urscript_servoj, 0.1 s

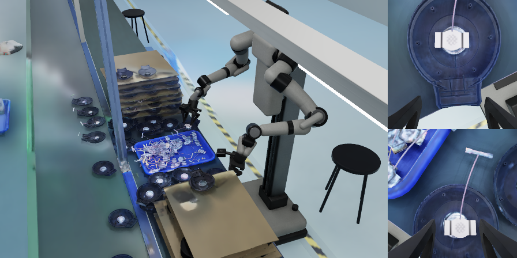R joints 24 45 -5 -132 0 58 -30, 402 -206 42, 36 27 -90, 60 -80 0, 49. L joints 36 53 13 -137 16 63 -24, 349 280 44, 31 -16 -94, -46 -89 0, 67. Torso joints 709. Base. Camera 969 1531 1245, -27 -78 -56, -94 33 0
servoj([0.4185, 0.7852, -0.0843, -2.3024, 0.0073, 1.0112, -0.5263]) # right
rq_move(117) # right
servoj([0.6240, 0.9260, 0.2214, -2.3990, 0.2848, 1.0964, -0.4174]) # left
rq_move(65) # left
set_torso([0.709])
set_base([0.000, 0.000, 0.0000])

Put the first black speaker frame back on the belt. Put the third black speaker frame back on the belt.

servoj([0.4758, 0.8299, -0.0008, -2.3967, 0.0421, 1.0755, -0.5263]) # right
rq_move(92) # right
rq_move(63) # left
set_base([0.000, 0.000, 0.0005])
